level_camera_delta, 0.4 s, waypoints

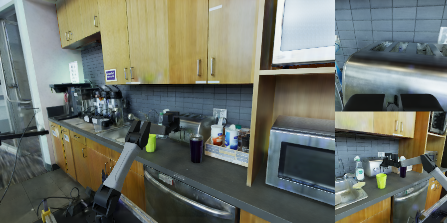R 76 352 1169, 47 3 88, 88 0 -47, 0. Camera 495, -1 19 98, 100 3 0

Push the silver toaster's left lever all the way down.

R499532497501500500500
